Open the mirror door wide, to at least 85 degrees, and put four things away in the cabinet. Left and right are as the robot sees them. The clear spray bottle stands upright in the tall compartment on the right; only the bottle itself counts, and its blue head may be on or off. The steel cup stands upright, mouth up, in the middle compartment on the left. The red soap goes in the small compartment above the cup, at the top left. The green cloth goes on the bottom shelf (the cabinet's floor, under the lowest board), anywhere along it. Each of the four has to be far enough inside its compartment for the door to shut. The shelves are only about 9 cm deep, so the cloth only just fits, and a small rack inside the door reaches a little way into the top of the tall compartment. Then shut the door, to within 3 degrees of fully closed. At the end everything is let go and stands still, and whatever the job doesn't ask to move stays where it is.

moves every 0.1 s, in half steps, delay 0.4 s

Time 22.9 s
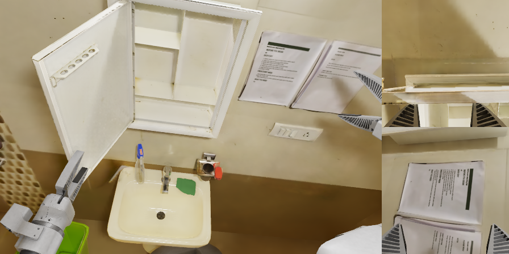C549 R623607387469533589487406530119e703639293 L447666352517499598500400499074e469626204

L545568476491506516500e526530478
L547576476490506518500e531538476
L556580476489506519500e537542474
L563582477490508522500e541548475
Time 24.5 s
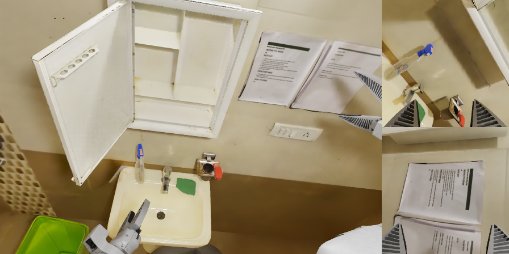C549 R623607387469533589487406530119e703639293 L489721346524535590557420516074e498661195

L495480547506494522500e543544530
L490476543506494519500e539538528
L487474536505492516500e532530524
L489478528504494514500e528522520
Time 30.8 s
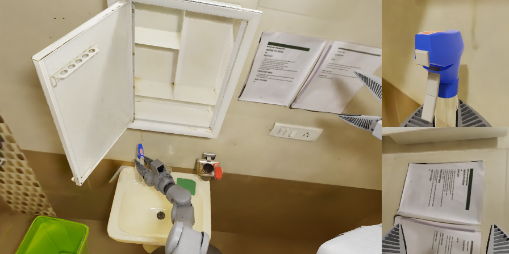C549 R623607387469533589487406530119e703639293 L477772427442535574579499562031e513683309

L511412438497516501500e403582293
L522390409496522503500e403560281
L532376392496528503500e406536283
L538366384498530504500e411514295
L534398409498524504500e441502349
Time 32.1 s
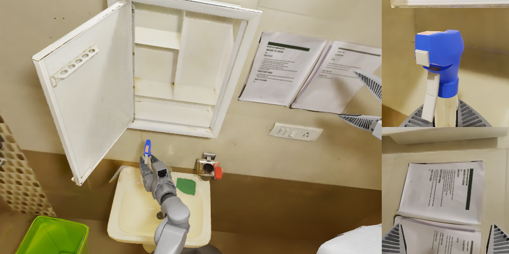C549 R623607387469533589487406530119e703639293 L488730404464535587592499538031e486691251

L566406492499528502500
L561404492501528503500
L555398496503528504500
L544394499501526503500
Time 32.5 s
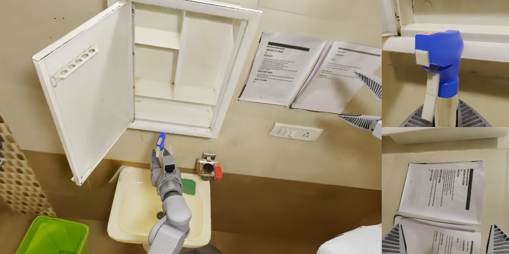C549 R623607387469533589487406530119e703639293 L501711401482535592598499520031e478685247

L538388502501526503500
L525382504503524504500
L517380507503522504500
L503380511504518505500
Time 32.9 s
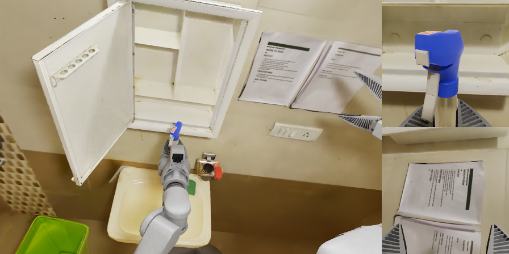C549 R623607387469533589487406530119e703639293 L513693400500535594600498500031e472681249

L490378515505516503500e432412550
L485380515504516502500e421382532
L470378518503512506500
L474376515504514505500
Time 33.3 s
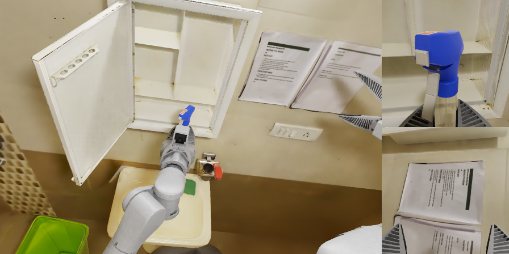C549 R623607387469533589487406530119e703639293 L519671400517536592599498483031e465675259

L476376514503514504500e458382514
L481386517503512504500e463376509
L476384523504508505500
L489398528504504502500
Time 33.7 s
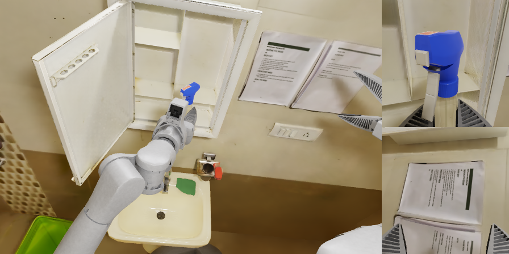C549 R623607387469533589487406530119e703639293 L518648402529535589595498470031e454656267

L498408533e492414532
L503422531e496424525
L498422529506498501500
L499452515
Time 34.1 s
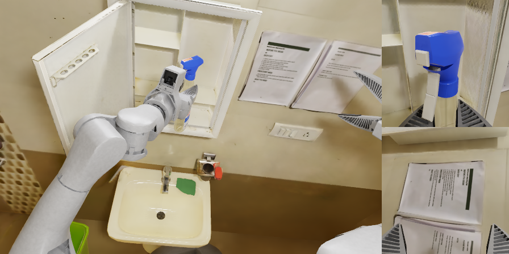C549 R623607387469533589487406530119e703639293 L517628405537536586592498461031e448636272

L500480504
hold
hold
hold
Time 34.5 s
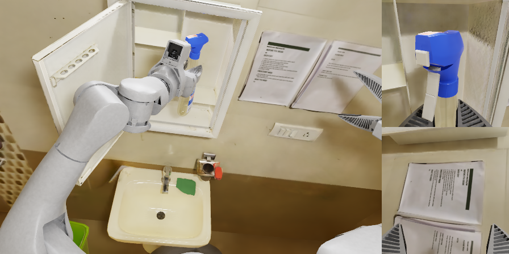C549 R623607387469533589487406530119e703639293 L518615411537535586592499461031e447624278

L507502517
L513500534
L516494541
L518492542e507480533
L519494545e508476532
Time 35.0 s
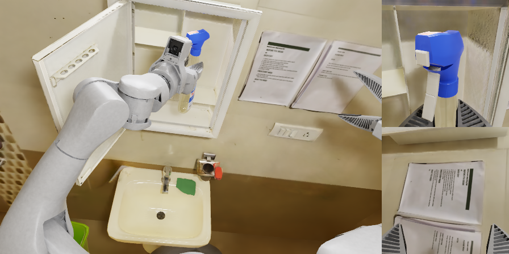C549 R623607387469533589487406530119e703639293 L518614411537535586592499461031e448623280

L516482545
L519484545
L521488545
L518492542
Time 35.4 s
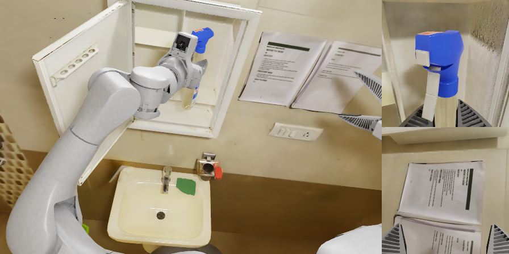C549 R623607387469533589487406530119e703639293 L522616419537536586592499461031e449622287

L517494539e512484529
L511500531e508486515
L502496522
L501502514
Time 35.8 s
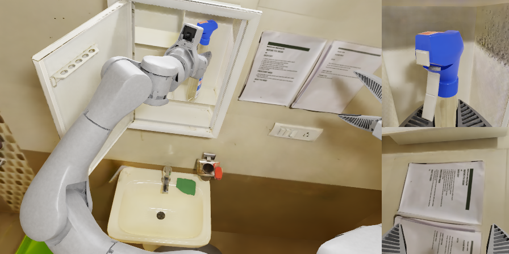C549 R623607387469533589487406530119e703639293 L525615428537535586592499461031e452620295

L501506510
L500506504
L499504502
L499502502502500501530
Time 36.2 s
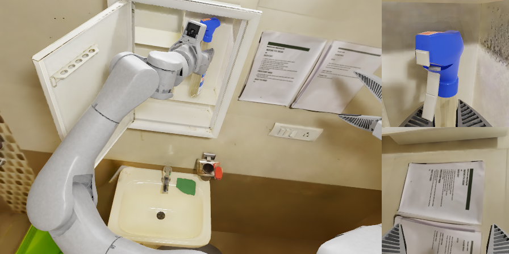C549 R623607387469533589487406530119e703639293 L527616434537535586592499461031e453618298

L499502502502500501530
L497500501500498500517
hold
hold
